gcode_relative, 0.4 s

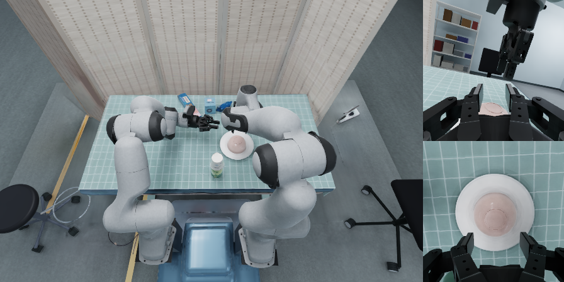R 498 -162 166, 0 0 -100, -1 -100 0, 62. L 547 -31 153, -17 -98 5, -95 18 25, 32. Camera -170 -20 1188, 51 1 -86, 3 -100 0

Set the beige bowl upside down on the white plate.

M2
